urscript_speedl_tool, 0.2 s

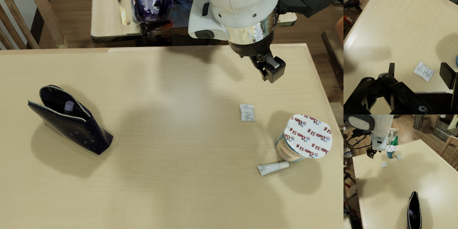R 182 407 331, 39 89 22, 52 -2 -85, 71. Camera 550, 0 89 46, 100 0 0

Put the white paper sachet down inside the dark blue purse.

speedl(in_tool([-0.062, 0.035, 0.095, -0.47, 0.49, 0.75]), a=5)
rq_move(49)
